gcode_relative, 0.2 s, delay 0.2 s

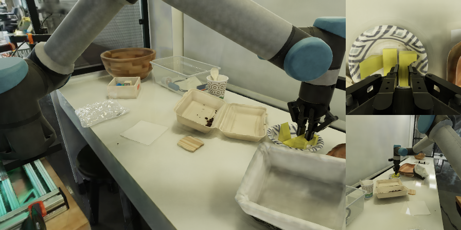R 586 -516 61, 0 -1 -100, -24 -97 0, 14. Camera -61 -685 417, 59 67 -45, 74 -68 -3

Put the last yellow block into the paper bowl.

G91 G1 X-0.3 Y-1.0 Z0.7 A0.0 B0.0 C0.0 S2.4
